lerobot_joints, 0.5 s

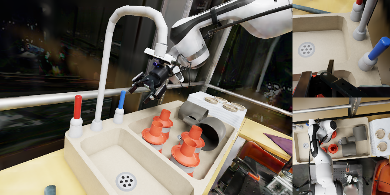R joints -1 38 8 -90 48 122 66, 699 213 226, 2 70 -71, 100 1 3, 91. Camera 313 576 428, 64 -69 -34, -66 -72 23
{"j1.pos": -1.2, "j2.pos": 37.8, "j3.pos": 7.6, "j4.pos": -89.6, "j5.pos": 47.7, "j6.pos": 121.9, "j7.pos": 65.5, "grip.pos": 100}

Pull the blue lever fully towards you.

{"j1.pos": -0.1, "j2.pos": 48.4, "j3.pos": 10.6, "j4.pos": -77.7, "j5.pos": 49.5, "j6.pos": 119.9, "j7.pos": 68.0, "grip.pos": 100}
